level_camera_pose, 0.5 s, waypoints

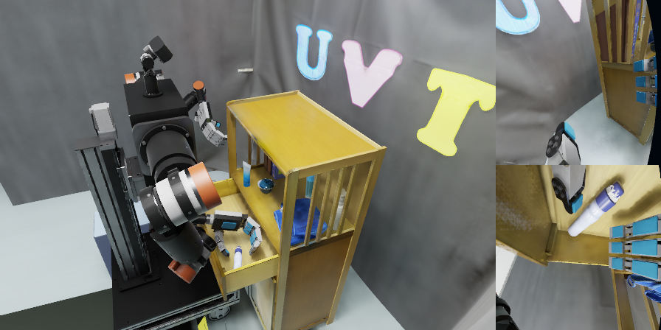R -48 985 809, 10 40 -91, -94 34 4, 73, tips -100 -53 143, -121 -143 145, -93 -158 141, -66 -175 139. L -160 819 1589, 86 38 35, 37 0 -93, 144, tips -105 36 147, -157 205 127, -127 221 126, -94 234 127. Camera 1076, 0 56 83, 100 0 0
R488746452510540409406534504073t500500500i500500500m500500500r500500500 L460705647586538535537500407144t500500500i500500500m500500500r500500500

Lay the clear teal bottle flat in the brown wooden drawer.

R488735452510540409406534504077 Lr500501500
